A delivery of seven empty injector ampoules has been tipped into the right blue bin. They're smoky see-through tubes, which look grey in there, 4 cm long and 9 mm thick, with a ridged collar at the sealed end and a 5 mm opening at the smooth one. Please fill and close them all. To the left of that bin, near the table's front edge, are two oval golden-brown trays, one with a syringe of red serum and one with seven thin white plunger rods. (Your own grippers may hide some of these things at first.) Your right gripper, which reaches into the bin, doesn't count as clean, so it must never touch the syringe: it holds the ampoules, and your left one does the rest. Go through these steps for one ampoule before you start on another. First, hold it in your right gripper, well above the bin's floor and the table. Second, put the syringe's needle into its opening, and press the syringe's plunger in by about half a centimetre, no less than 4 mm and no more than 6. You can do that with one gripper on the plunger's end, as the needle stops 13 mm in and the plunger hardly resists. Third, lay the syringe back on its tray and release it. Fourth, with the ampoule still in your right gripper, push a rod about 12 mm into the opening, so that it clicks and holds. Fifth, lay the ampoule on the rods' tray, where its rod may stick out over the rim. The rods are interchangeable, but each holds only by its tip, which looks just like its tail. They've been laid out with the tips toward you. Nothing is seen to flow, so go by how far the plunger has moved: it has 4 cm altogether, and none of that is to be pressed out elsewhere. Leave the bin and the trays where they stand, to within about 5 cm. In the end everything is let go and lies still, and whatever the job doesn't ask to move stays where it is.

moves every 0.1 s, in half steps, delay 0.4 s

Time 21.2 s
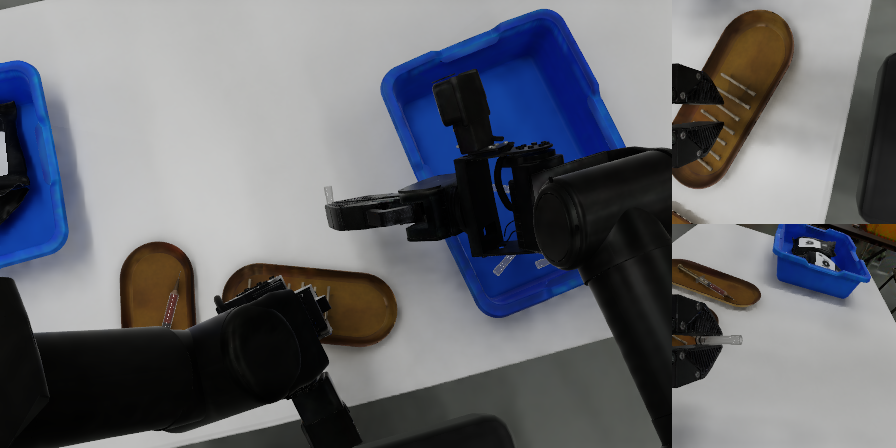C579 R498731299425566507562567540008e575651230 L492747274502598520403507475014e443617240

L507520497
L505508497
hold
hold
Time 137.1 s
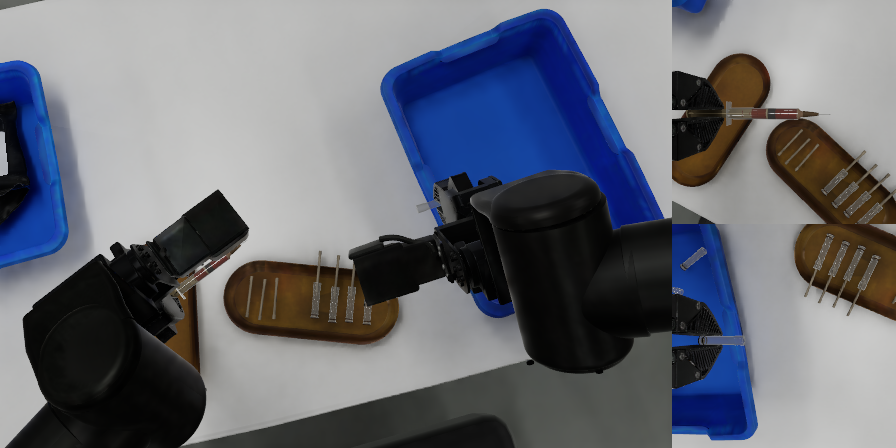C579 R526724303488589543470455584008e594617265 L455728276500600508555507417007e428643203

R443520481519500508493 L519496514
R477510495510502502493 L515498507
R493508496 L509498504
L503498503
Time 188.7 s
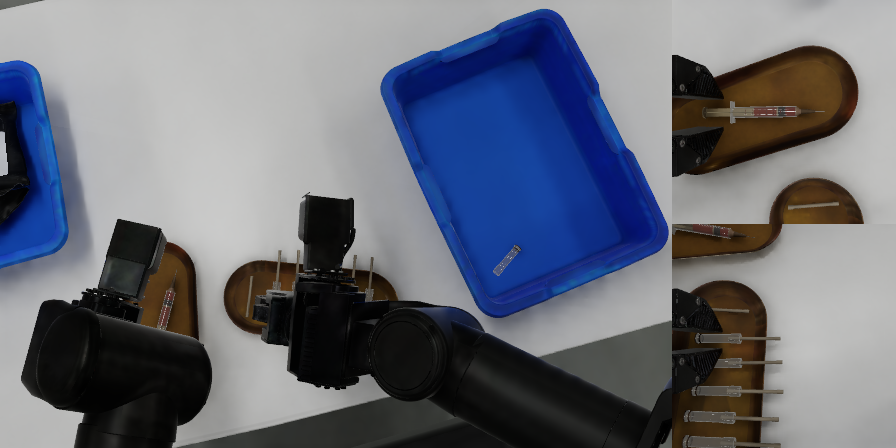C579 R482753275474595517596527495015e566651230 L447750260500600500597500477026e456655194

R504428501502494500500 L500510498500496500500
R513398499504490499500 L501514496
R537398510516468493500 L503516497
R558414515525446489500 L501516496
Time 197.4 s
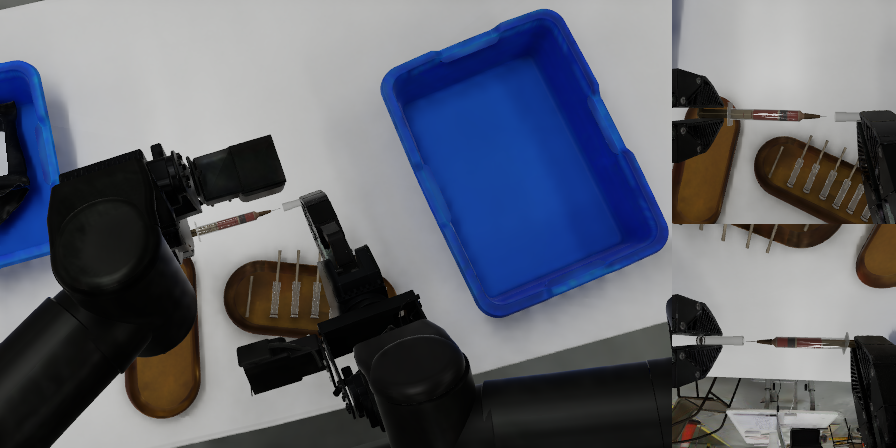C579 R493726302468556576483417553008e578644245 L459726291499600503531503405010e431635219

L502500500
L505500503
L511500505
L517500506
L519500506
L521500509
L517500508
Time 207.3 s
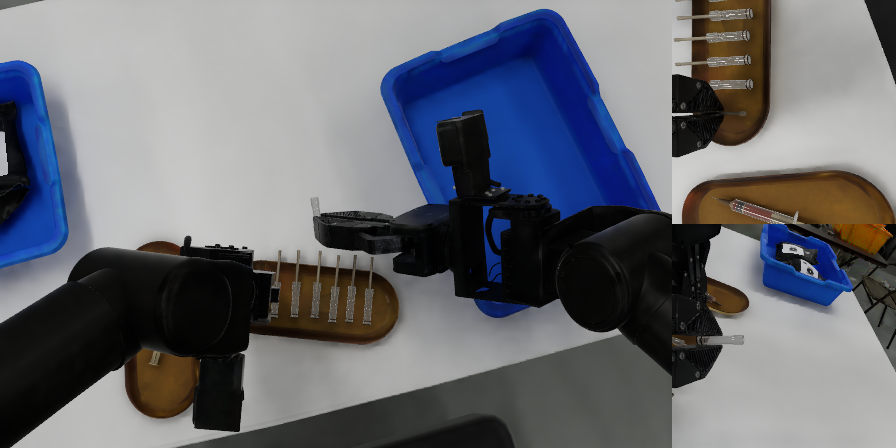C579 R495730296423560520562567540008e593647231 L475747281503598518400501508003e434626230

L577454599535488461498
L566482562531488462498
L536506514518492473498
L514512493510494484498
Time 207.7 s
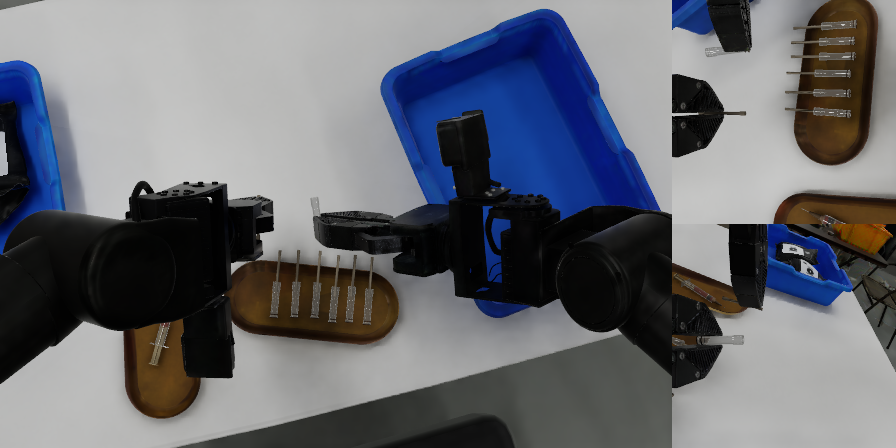C579 R495730296423560520562567540008e593647231 L484724307523588541403524503003e425621229

L503510486506498493498e491522474
L500510484e494516480
L501506486
L498504491
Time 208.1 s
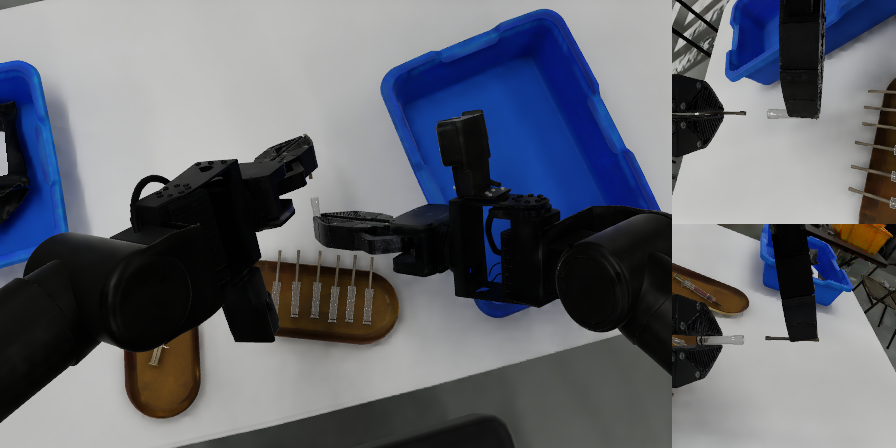C579 R495730296423560520562567540008e593647231 L493722315536574556409542503003e426626225

hold
hold
hold
hold
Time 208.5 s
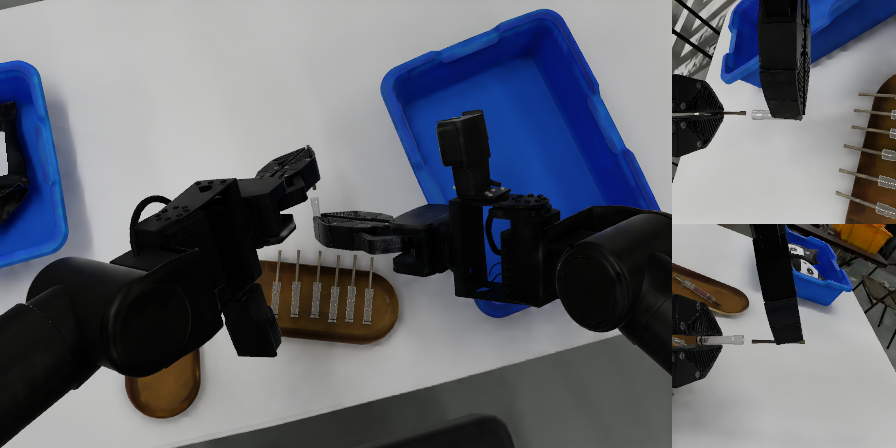C579 R495730296423560520562567540008e593647231 L493723313537573557410543504003e426628223

L498500498
L499502494
L502504492
L502504490
L502502492
L499504494
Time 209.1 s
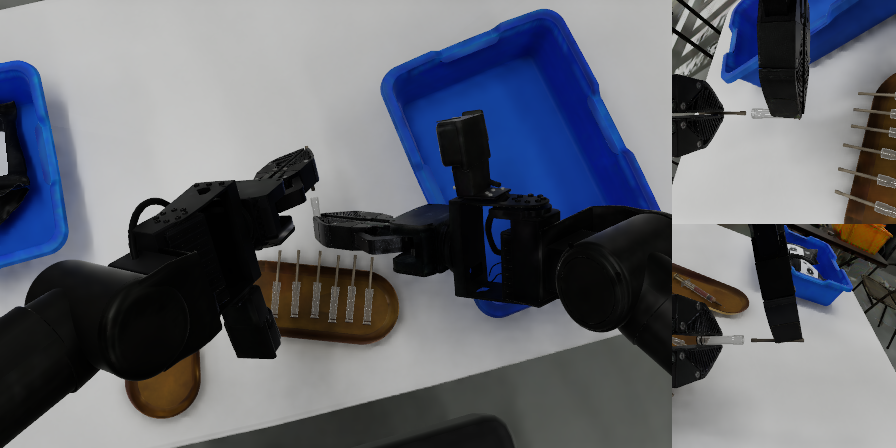C579 R495730296423560520562567540008e593647231 L493723312537573557410543503003e425628222

L498502498
L501502496
hold
L501502496
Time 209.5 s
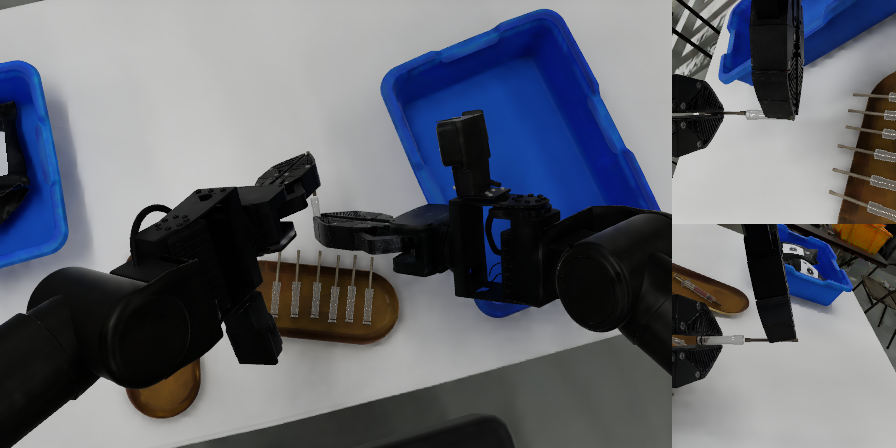C579 R495730296423560520562567540008e593647231 L493723311537573557410543503003e425628222

hold
L498502498
hold
hold
hold
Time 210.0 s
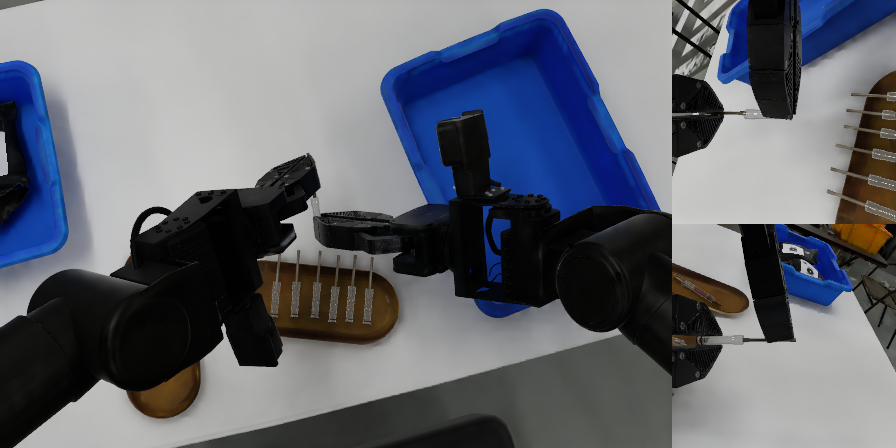C579 R495730296423560520562567540008e593647231 L493724311537573557410543503003e425629221

hold
L501502496
L502502492
L502504490
L502506490
L502506490
L503506488
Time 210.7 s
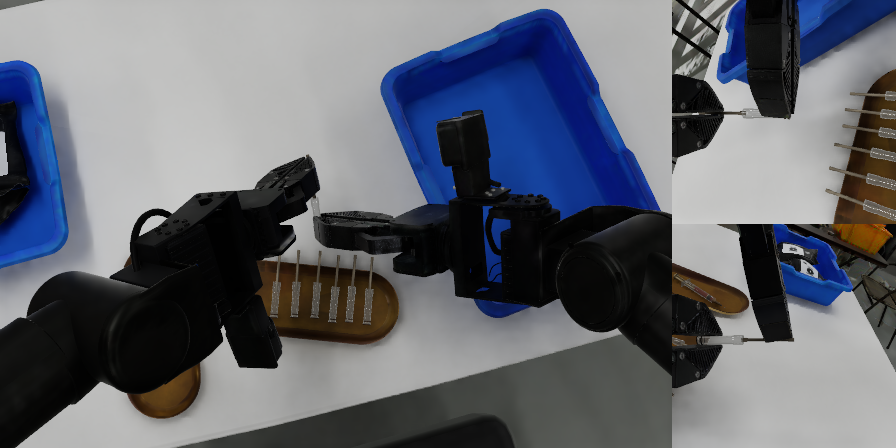C579 R495730296423560520562567540008e593647231 L493724310537573557410543503003e424629221

L503504488
L502504492
L501504494
L503502495
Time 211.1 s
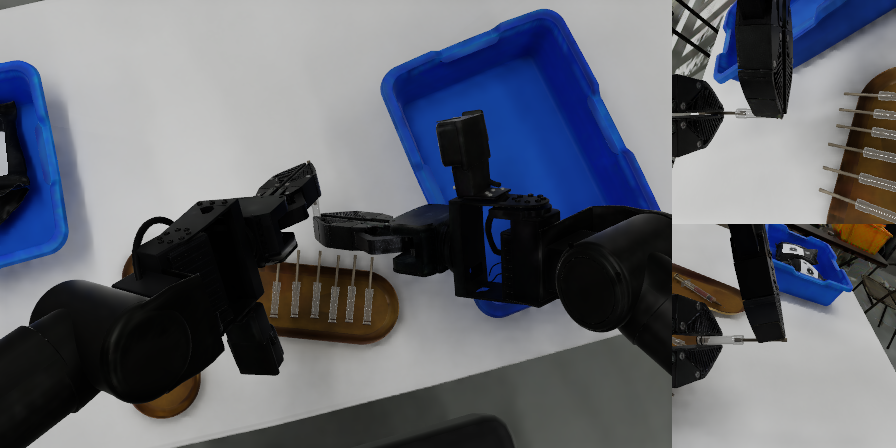C579 R495730296423560520562567540008e593647231 L494725308537573557410543503003e424629220

L503502495
L503502495
L503502497
L503502497
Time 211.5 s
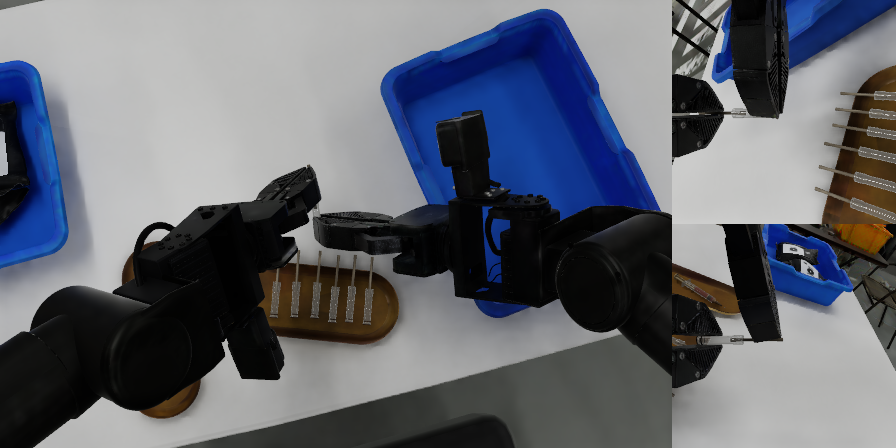C579 R495730295423560520562567540008e593647231 L494725308537573558410543503003e424630220

L503502497
L501502496
L501502496498500500525
L503502497498500498525
L498498498500498498520
L492490507502498500508
L486472499
L481454494
L473432492500496500500
L469420491498494498500
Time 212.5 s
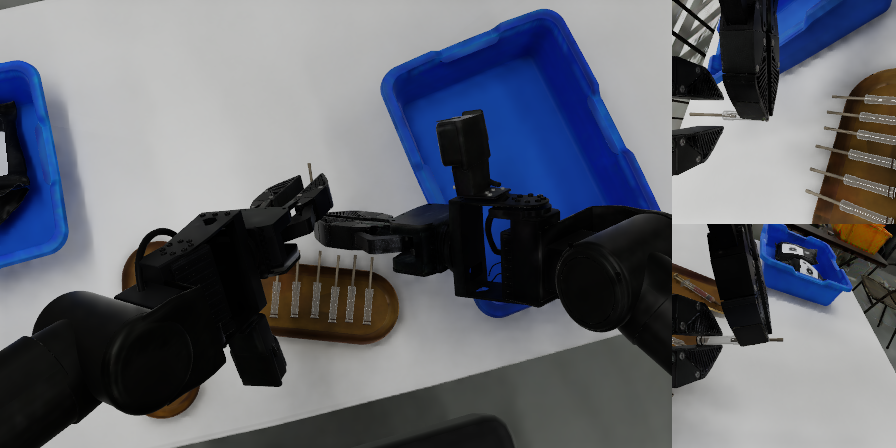C579 R495730296423560520562567540008e593647231 L494726306537573557410544503025e422629219

R485502482503512495493 L447442482495482495506
R468502468507524487493 L421474470489472494506
R429520421489536475493 L391496445482460488511
R410542396472544461493 L369498433479450485509
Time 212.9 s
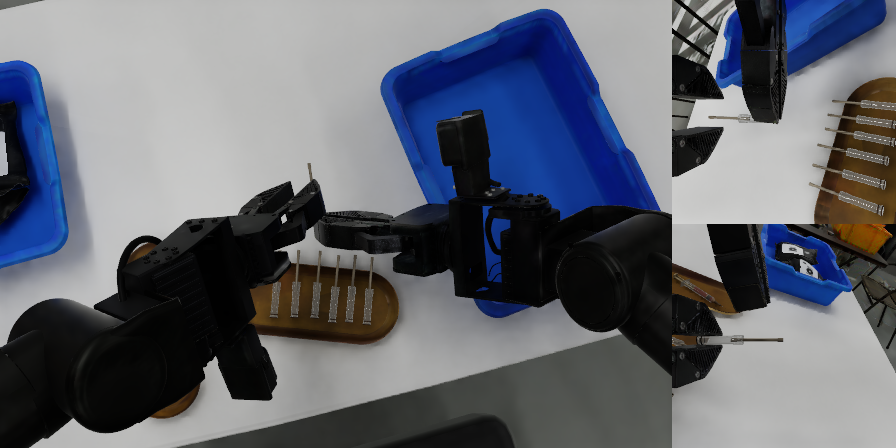C579 R495730296423560520562567540008e593648229 L492715302537574556410544501026e415626214

R401558401461536463493 L357502424476444487513
R410572417454528465493 L357502422478444487510e450476393
R448566458470516477493 L359502422482444488514e458470394
R460538487487506495493e450490540 L356506417482442488510
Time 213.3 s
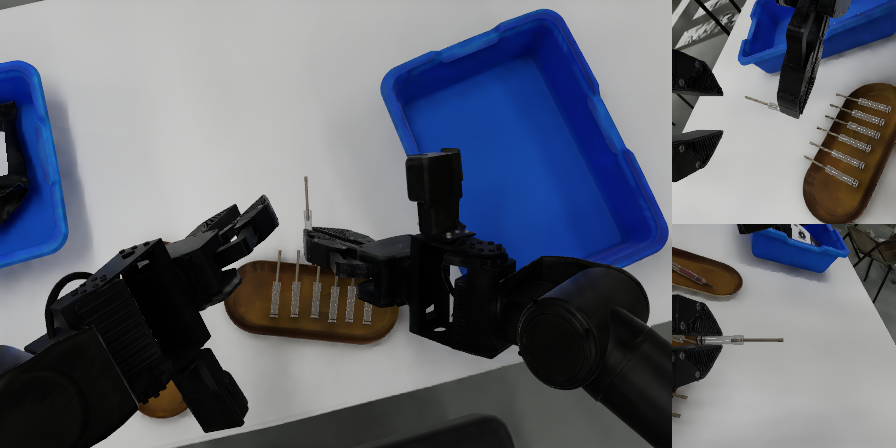C579 R488737287447577534584550518008e584652221 L473711292529578555418550473035e404621202

R492530500e491492539 L372506421486448489512
R503524505 L382502433490452492508
R503514505 L418508453493468494507
R500508500 L446512474497482497500
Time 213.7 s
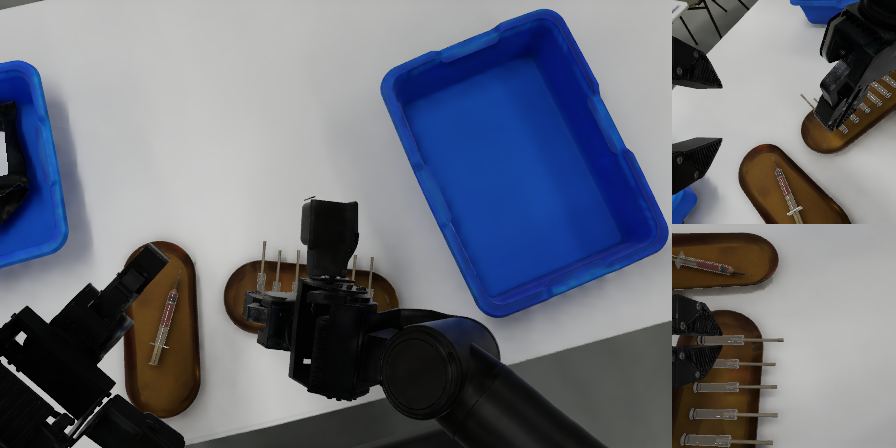C579 R476749276463590521592539496008e564654219 L447712277516584553441551437049e396615184

R496502499500500500514e506496520 L475512492500490500500
R497500497500500500508e509494523 L483512502
R505502503503498497505 L495508505
R505502503 L495506503
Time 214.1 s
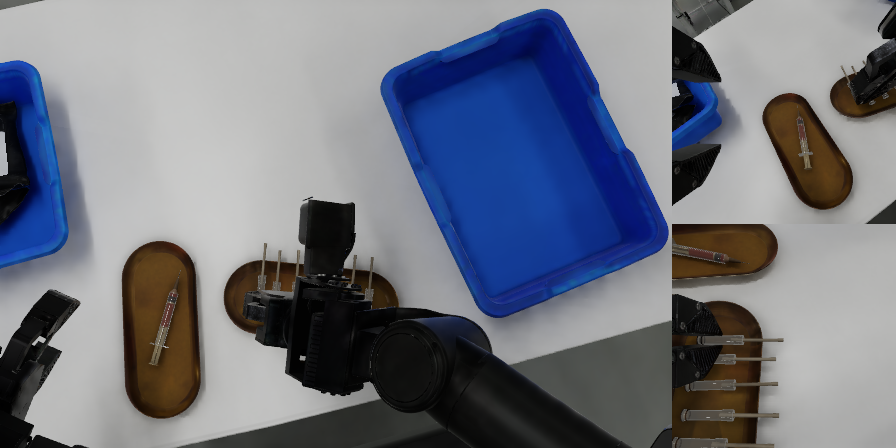C579 R477752277464591521593537497008e564653223 L431714266509586551461550423058e392609175

L495502505
R499502496 L493500505
R499502496 L492498507
L492498507
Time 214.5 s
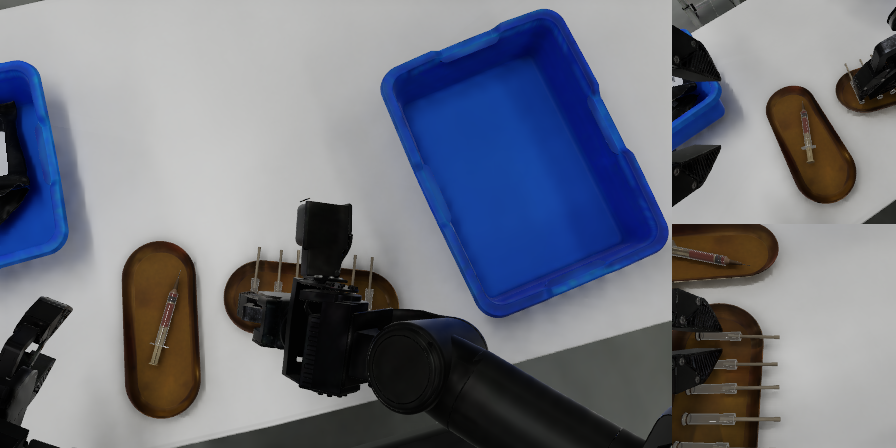C579 R477752277465591522593537497015e564653225 L430716266507586551462550422058e392610174

L494498507
L495498505
L497498505
L497498505
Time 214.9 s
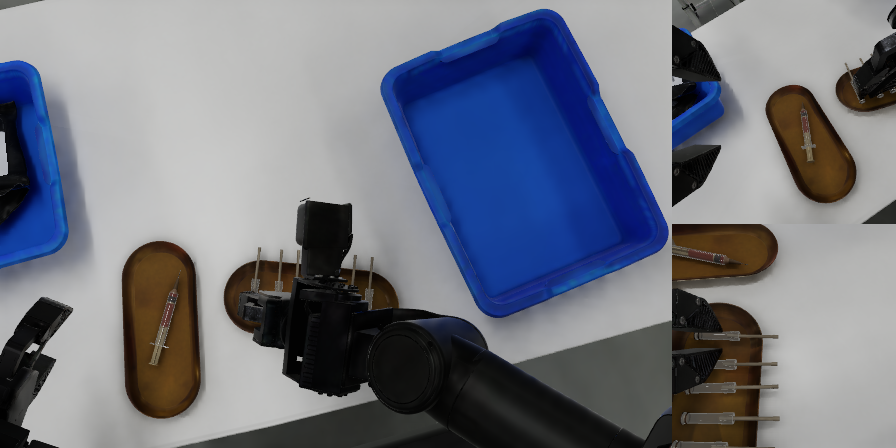C579 R476752276464591522593537497015e564653225 L430716266507586551462550422058e392610174

L497498503
hold
hold
hold
R500484500
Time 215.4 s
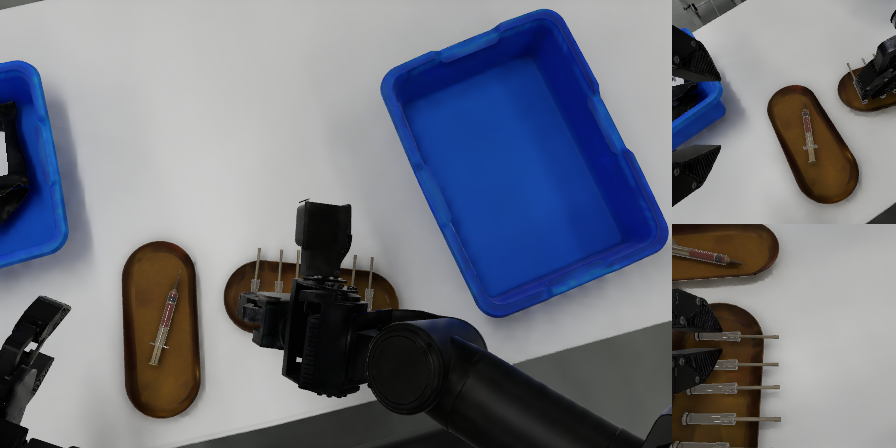C579 R476752276464591522593537497015e565653225 L429716266507586551462550422058e392610174

R500468500
R500428498
R504400499e553500503
R525392508500498500505e565496510
R548398513501498496505
R585430523499500494513
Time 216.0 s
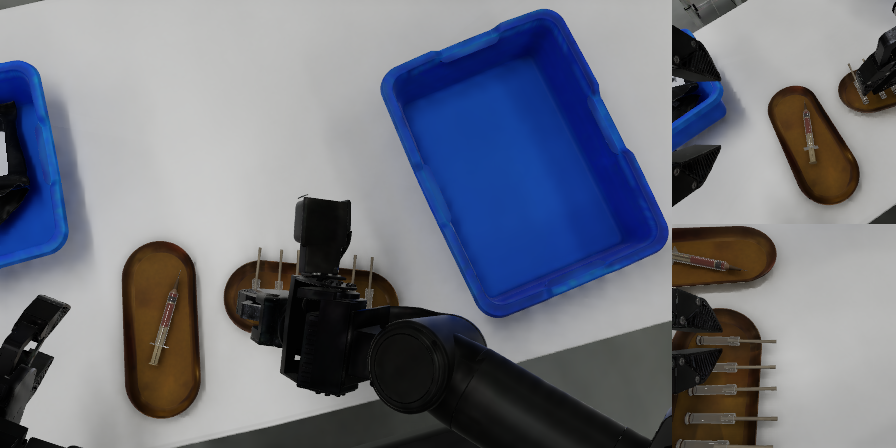C579 R477746276466592521593536496015e569653225 L429716266507586551462550422058e392610174

R609462524498500491511
R635490529497502485518
R635496529497500487513
R625500525497500487517
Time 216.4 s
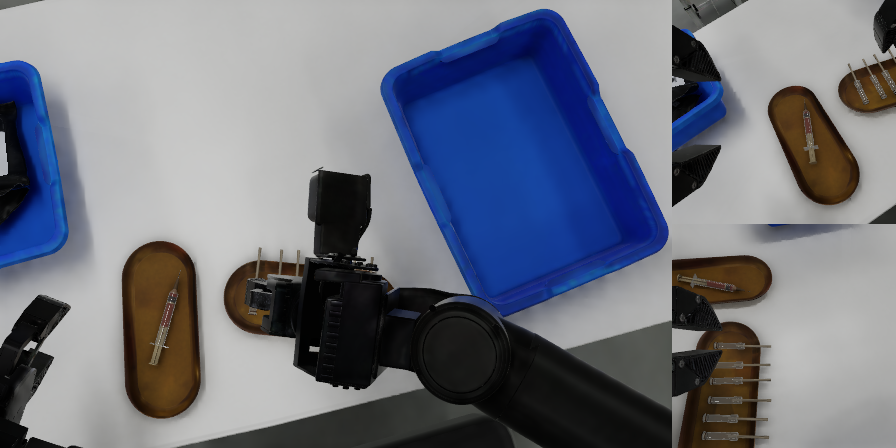C579 R483728278467592520594534496019e579652226 L429716266507586551462550422058e392610174

R617502526499502487511
R579500515500500492510
R551500509499500494505
R518498502
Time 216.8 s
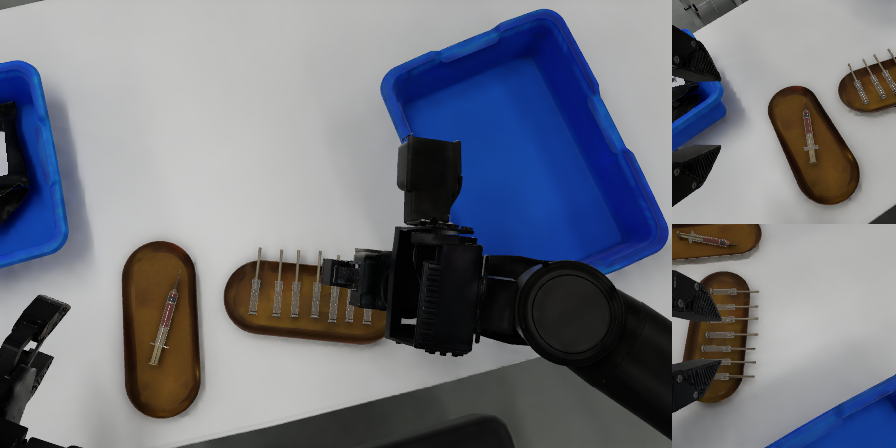C579 R511725284476596517597525495039e595648228 L429716266507586551462550422058e392610174

R506498501
hold
hold
hold
